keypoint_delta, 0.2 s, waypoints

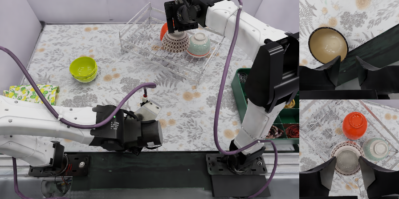R 103 496 606, -19 66 73, 97 -1 26, 56. L -54 612 203, 18 87 45, 84 11 -54, 37. Camera 706, 0 87 50, 100 0 0

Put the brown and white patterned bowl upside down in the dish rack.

R500581494539498513461498491 L512524511488507497480501499
